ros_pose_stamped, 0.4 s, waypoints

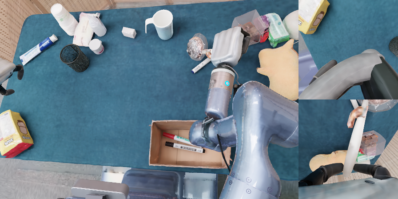R 517 -300 202, 31 -32 -90, 94 21 25, 17, tips -11 101 111, -31 118 141, -34 76 91, -46 75 79, -60 76 58. L 363 405 239, -9 3 -100, 97 -24 -10, 38, tips 3 93 118, 20 133 139, 25 79 87, 42 76 78, 55 79 64. Camera 161 -191 859, 27 21 -94, 11 -98 -18
right_pose: {position: {x: 0.5168, y: -0.2998, z: 0.2016}, orientation: {x: 0.627, y: 0.745, z: -0.024, w: 0.227}}
right_gripper: {position: 0.0173}
right_thumb: {thumb_x: -0.0106, thumb_y: 0.1008, thumb_z: 0.1106}
right_index: {index_x: -0.0309, index_y: 0.1181, index_z: 0.1409}
right_middle: {middle_x: -0.0337, middle_y: 0.0760, middle_z: 0.0907}
right_ring: {ring_x: -0.0456, ring_y: 0.0746, ring_z: 0.0794}
right_little: {little_x: -0.0603, little_y: 0.0761, little_z: 0.0583}
left_pose: {position: {x: 0.3630, y: 0.4053, z: 0.2391}, orientation: {x: -0.787, y: -0.615, z: 0.028, w: 0.041}}
left_gripper: {position: 0.0384}
left_thumb: {thumb_x: 0.0027, thumb_y: 0.0931, thumb_z: 0.1181}
left_index: {index_x: 0.0200, index_y: 0.1329, index_z: 0.1395}
left_middle: {middle_x: 0.0251, middle_y: 0.0794, middle_z: 0.0871}
left_ring: {ring_x: 0.0416, ring_y: 0.0762, ring_z: 0.0779}
left_little: {little_x: 0.0553, little_y: 0.0786, little_z: 0.0639}

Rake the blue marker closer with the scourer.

right_pose: {position: {x: 0.4993, y: -0.2444, z: 0.1914}, orientation: {x: 0.717, y: 0.684, z: 0.019, w: 0.132}}
right_gripper: {position: 0.0000}
right_thumb: {thumb_x: -0.0108, thumb_y: 0.1005, thumb_z: 0.1111}
right_little: {little_x: -0.0604, little_y: 0.0761, little_z: 0.0583}
left_gripper: {position: 0.0438}
left_thumb: {thumb_x: 0.0025, thumb_y: 0.0936, thumb_z: 0.1174}
